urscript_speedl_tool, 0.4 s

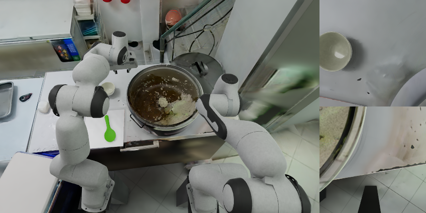R 304 901 498, 0 100 -1, 100 0 -4, 46. L -226 958 818, -9 99 -6, 97 10 24, 63. Camera 1478, 2 86 50, 100 -2 0

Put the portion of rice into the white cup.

speedl(in_tool([0.000, 0.000, 0.000, 0.00, 0.00, 0.00]), a=5) # right
rq_move(103) # right
speedl(in_tool([-0.085, 0.101, -0.016, -0.06, 0.04, 0.41]), a=5) # left
rq_move(46) # left
